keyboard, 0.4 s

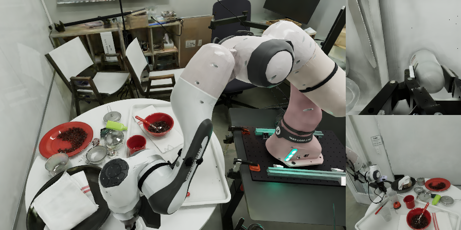R -135 734 244, 0 100 0, 1 0 -100, 38. Camera 778, 0 67 75, 100 0 0

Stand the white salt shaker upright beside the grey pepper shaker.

> d1 r31 x37
